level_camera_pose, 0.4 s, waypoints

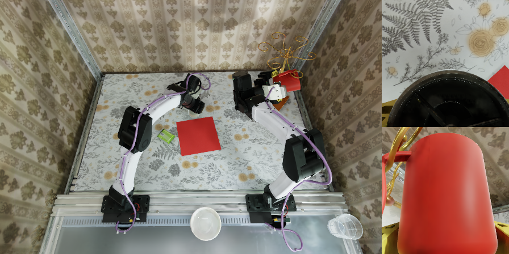R 332 641 561, 89 6 45, 29 70 -66, 75. L -5 858 620, 25 89 39, 85 0 -53, 61. Camera 933, -2 87 50, 100 2 0
R583660390589506545529570434075 L499715405525589539585500447061

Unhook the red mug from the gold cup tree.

R583660390589506546529569434069 L501715407528586543584499446055
